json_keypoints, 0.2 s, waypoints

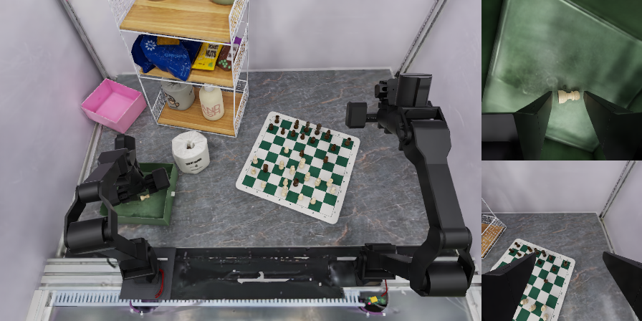R 352 -308 293, 78 -1 -63, 0 -100 2, 86. L 228 350 24, 5 2 -100, 37 -93 0, 39. Camera -172 13 946, 49 3 -87, 1 -100 -3
{"right": {"points": [258.6, -305.9, 368.5, 352.0, -254.5, 292.1, 351.9, -360.5, 294.2]}, "left": {"points": [221.4, 347.5, 144.1, 238.6, 322.5, 24.3, 216.7, 377.5, 24.3]}}

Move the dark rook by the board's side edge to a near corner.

{"left": {"points": [221.2, 347.7, 152.2, 238.6, 322.3, 32.4, 216.4, 378.1, 32.4]}}
